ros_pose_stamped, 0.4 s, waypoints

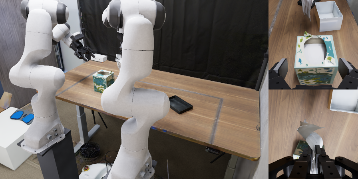R 545 99 288, 1 8 -100, -97 -23 -3, 5. L 541 362 224, 2 -82 -57, -100 0 -3, 74. Camera -606 -544 764, 79 38 -48, 44 -90 0
right_pose: {position: {x: 0.5446, y: 0.0991, z: 0.2875}, orientation: {x: -0.785, y: 0.619, z: 0.020, w: 0.036}}
right_gripper: {position: 0.0048}
left_pose: {position: {x: 0.5412, y: 0.3617, z: 0.2243}, orientation: {x: 0.623, y: -0.631, z: 0.336, w: 0.318}}
left_gripper: {position: 0.0744}

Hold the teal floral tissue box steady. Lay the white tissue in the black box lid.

right_pose: {position: {x: 0.5478, y: 0.0393, z: 0.2853}, orientation: {x: -0.813, y: 0.580, z: 0.009, w: 0.046}}
right_gripper: {position: 0.0000}
left_pose: {position: {x: 0.5334, y: 0.3650, z: 0.2348}, orientation: {x: 0.624, y: -0.631, z: 0.322, w: 0.330}}
left_gripper: {position: 0.0742}
